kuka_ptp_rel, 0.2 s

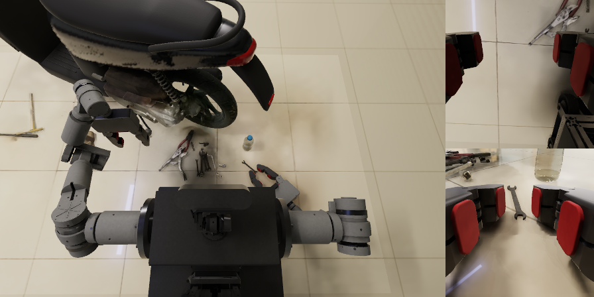R joints 101 -67 -31 20 -102 -78 6, 363 -231 22, 76 59 -27, 61 -79 -1, 48. L joints -142 -70 122 -106 -56 133 -56, 416 417 341, -1 -1 -100, 2 -100 1, 106. Camera -28 -15 1425, 36 -1 -93, 0 -100 1

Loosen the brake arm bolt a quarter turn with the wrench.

R: PTP_REL {A1 -0.28, A2 -0.18, A3 -0.06, A4 -0.48, A5 0.11, A6 -0.29, A7 0.12}
R: GRIP(51.0)
